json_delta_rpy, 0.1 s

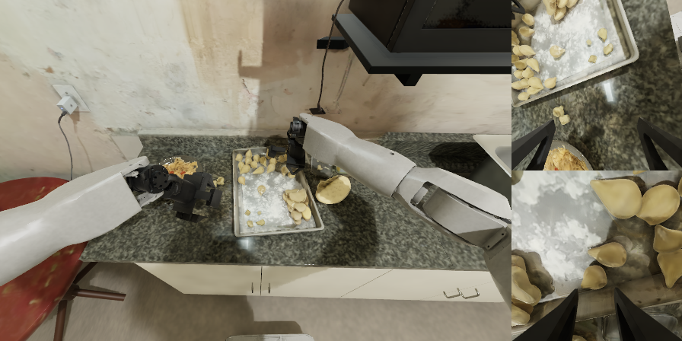R 694 -91 53, 1 0 -100, 99 -17 1, 39. L 486 206 158, 24 -41 -88, -90 25 -36, 88. Base. Head 0 50. Camera 163 62 691, 64 0 -77, -1 -100 -1

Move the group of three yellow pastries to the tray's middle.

{"right": {"position": {"x": -1.8, "y": 1.1, "z": -8.4}, "rotation": {"roll": 0.0, "pitch": 0.2, "yaw": 0.1}, "grip": 0.43}, "left": {"grip": 1.00}}
